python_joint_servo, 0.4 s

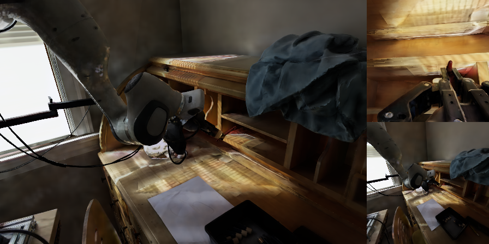R joints 46 31 -32 -128 -4 205 23, 689 179 200, 76 8 -64, -10 100 0, 7. Camera 369 -392 529, 30 87 -39, 94 -35 -6
arm.servo_j([0.798, 0.546, -0.563, -2.233, -0.064, 3.577, 0.408])
arm.gripper.move(0.007)

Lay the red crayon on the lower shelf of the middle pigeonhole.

arm.servo_j([0.667, 0.619, -0.469, -2.074, -0.107, 3.510, 0.418])
arm.gripper.move(0.000)
